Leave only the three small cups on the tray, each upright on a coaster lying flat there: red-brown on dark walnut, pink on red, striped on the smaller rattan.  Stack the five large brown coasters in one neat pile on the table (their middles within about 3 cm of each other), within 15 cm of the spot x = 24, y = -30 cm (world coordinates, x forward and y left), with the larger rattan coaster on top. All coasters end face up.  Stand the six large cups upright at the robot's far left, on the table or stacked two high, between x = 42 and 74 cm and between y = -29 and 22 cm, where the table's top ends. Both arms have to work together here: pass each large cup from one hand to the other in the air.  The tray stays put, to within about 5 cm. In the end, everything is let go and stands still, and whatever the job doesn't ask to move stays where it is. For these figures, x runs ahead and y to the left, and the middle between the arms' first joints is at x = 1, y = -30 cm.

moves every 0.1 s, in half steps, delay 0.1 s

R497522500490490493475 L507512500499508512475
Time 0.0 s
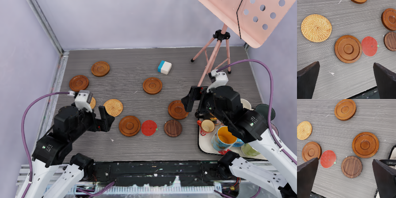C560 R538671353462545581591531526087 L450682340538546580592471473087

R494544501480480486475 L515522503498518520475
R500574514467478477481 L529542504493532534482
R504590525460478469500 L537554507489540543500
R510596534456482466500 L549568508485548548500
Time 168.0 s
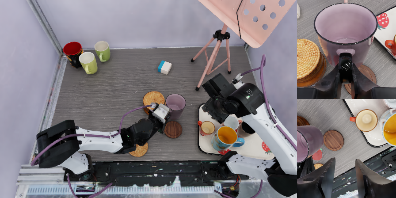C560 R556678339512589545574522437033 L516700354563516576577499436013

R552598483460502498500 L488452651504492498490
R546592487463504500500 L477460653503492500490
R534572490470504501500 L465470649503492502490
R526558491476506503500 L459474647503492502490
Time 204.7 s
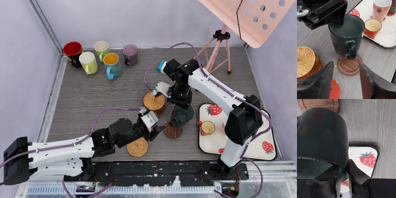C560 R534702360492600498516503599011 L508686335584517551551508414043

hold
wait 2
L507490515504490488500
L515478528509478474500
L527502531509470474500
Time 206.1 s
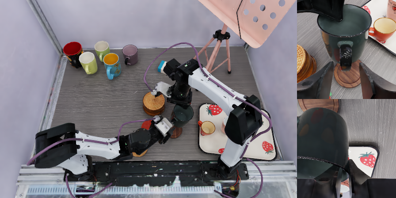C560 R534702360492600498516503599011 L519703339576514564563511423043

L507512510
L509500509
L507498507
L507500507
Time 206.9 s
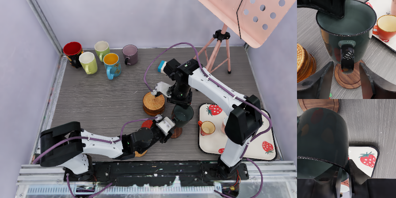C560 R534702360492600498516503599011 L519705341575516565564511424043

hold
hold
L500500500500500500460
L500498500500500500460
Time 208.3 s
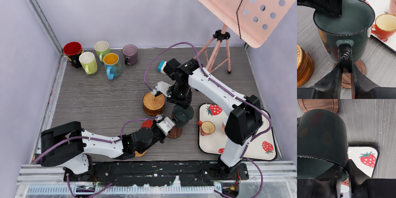C560 R534702360492600499517503598010 L520705341575517563563510423014

R501502498500500500522
L506484499503500492490
L510476497505500489490
L510474497504500488490
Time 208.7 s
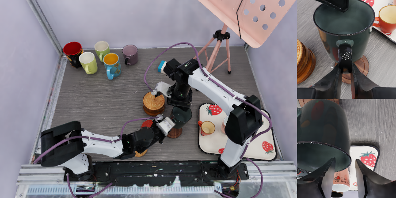C560 R534701360492600498517503599033 L518708341574522564563512423014

L508476499505500489490
L507480500504500491490
L504486501502500494490
R503482502 L501494498
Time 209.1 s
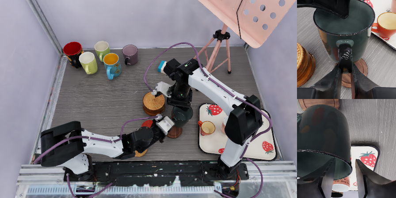C560 R534701360492600498517503599033 L519706341575517564563510423014

R509460501502498501500
R513436499
R514414498506498502500
R514416498513500507500
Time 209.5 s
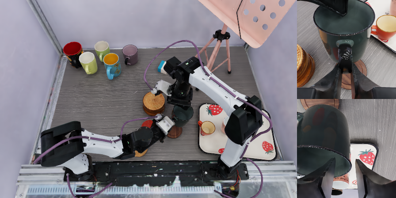C560 R534697360491600499516502599033 L520705341575516564563510423014

R513424495517502510500
R513446495513502509500
R510464500508502506500
R505480503
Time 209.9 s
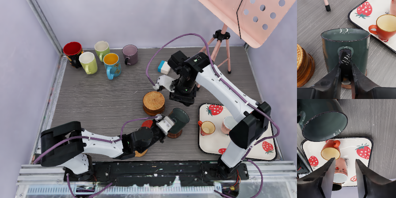C560 R535688359487599506516496599033 L520705341575517564563510423014

R504492505
R504492505
R503492507
R503494507
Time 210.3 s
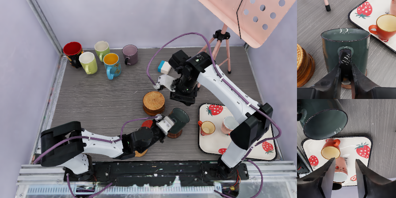C560 R535686359486599507516496599033 L520705341575517564563510423014

R502498504
hold
hold
R499504502
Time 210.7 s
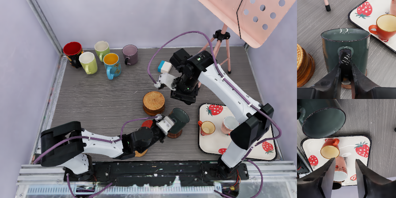C560 R536685360486599507517495598033 L520705341575517564563510423014

R499504502
R499504502
hold
hold
hold
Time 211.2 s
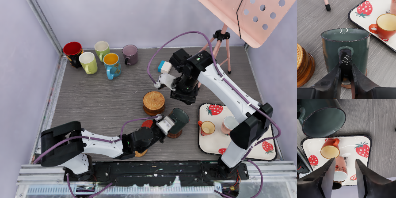C560 R536686360486599507517496599033 L520705341575517564563510423014

hold
R499500502502500501540 L482504497499502504490
R499500502502500501540 L465510494496504509490
R500500500500500500540 L435512491493504513490
R501500498500500500515 L416520487491506516490
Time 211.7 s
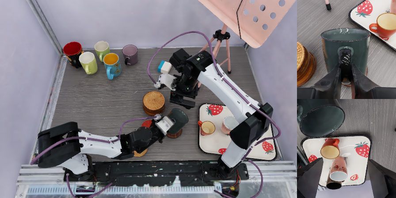C560 R536686360486599507516496599074 L517704341575518563563510423014

R501500498500500500511 L402526489490506517490
L398530488489506519490
L400532485489508519490
L404534480488510521490
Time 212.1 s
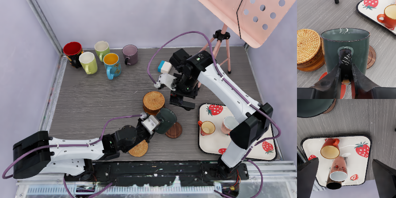C560 R536686360486599507516496599086 L503701340575520563563509423014

L411528483488512516490
L416524484490512515490
L421496507498506503490
L427470527506500492490
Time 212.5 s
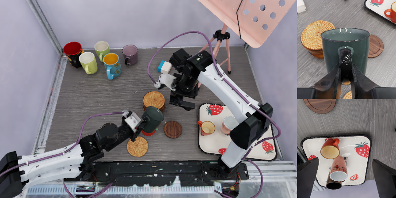C560 R536686360486599507516496599086 L489696340575519564564507423014

R499500502502504501500 L433440570517484480490
R495500507503510502500 L440418602527470473490
R479506509507530507500 L462428618527462473490
R465512514510548510500 L482428625527460473490
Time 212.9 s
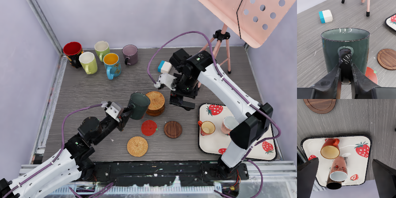C560 R536686360486599507518495598086 L475686352565504576576504435014

R444522514514568515500 L502442617523464475490
R431530510514580518500 L506444612521466473490
R416540504514590522500 L505436614524468473490
R412542503515596523500 L505426617526472470490
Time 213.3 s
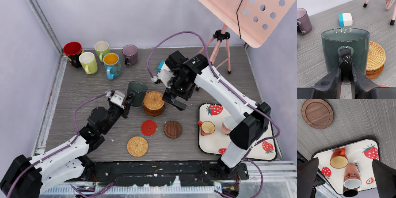C560 R530689361485598515544493589086 L475690368551503586586503449014

R410544502515600523500 L508440619524478473490
R410546502514598522500 L510460617521482478490
R413550502512598521500 L511488619516490484490
R417558502510598520500 L512508621511496488490
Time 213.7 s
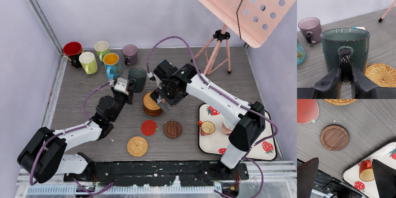C560 R519695358486595526577494564086 L476689385540497592592500460014

R420564499510598517500 L508532623507502493490
R424562497511598515500 L506548622502508497490
R424560497511592515500 L506558612501510498490
R427560495511590513500 L503562603498510499490
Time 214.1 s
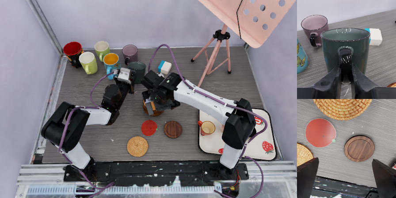C560 R507704356493594533596498527086 L475699403535501594594500465014

R436554496510576510500 L501548584501508498490
R441546497510564507500 L500534569502506497490
R447528502511540505500 L502510546505506496490
R453514503509522504500 L505492528508504496490
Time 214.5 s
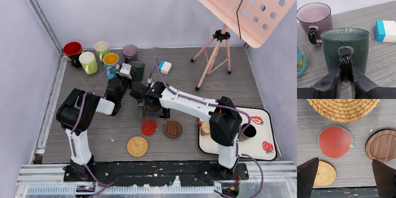C560 R499713353502594534600499495086 L473711415535507593594500465014

R469504505509510501500 L506484516509504494490
R480500508507506500500 L505484513509504494490
R487498508508504499500 L506484512509504494490
R490496507508504499500 L505484513509504494490
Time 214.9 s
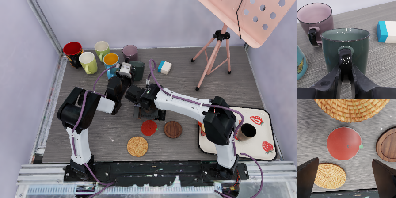C560 R496715352503594535599501490086 L473711416535507593594500465014

R491498506508502499500 L506486512508504496490
R491498506506502499500 L506488512508504496490
R490498503 L503492510505504496490
R493500503 L499498504
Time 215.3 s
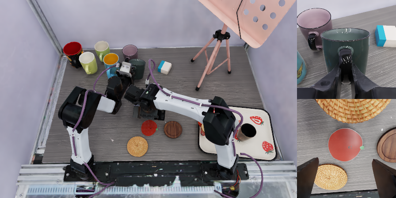C560 R495715353503593536599501489086 L474709417536503593593499464014

hold
hold
hold
L501504498
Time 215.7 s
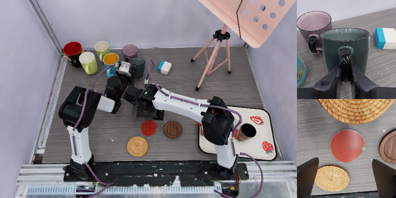C560 R494715353503593538599501488086 L473709418537502593593499463014

hold
L501504498
L501504498
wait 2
R484518516504498508500 L497488488
R468536531510498514500 L490474476
R473568535508498513500 L487464471
R490600532505498506500 L484456467496498502490
R510604520500498497500 L487480473485498507490
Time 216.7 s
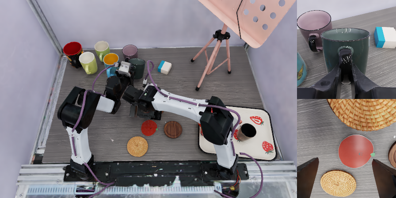C560 R490719355499591540599506489086 L473707417537502593593499463014

R521592515496500495500 L492516484472498512490
R520560510498502496500 L495538497465498514490
R519544504498502496500 L500538510465498514490
R518530496 L503518520473498510490
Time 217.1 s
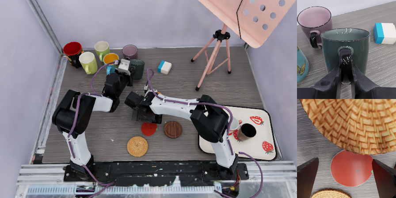C560 R492731356502592539599503489086 L473707416537512592593499463014

R517526493 L504506525479498509490
R518522486496502495500 L504508525479498509490
R514518480 L503520524476498510490
R510514475 L504532522475498511490
